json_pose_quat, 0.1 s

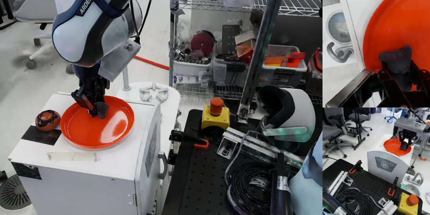R 562 -74 20, 0 0 -100, 9 100 0, 36. Camera 231 461 555, 21 -72 -66, -96 -28 0
{"arm": {"position": [0.562, -0.074, 0.020], "rotation": [0.002, 0.044, 0.999, 0.000], "gripper": 0.036}}

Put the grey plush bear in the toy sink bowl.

{"arm": {"position": [0.561, -0.073, 0.020], "rotation": [0.002, 0.041, 0.999, 0.000], "gripper": 0.000}}
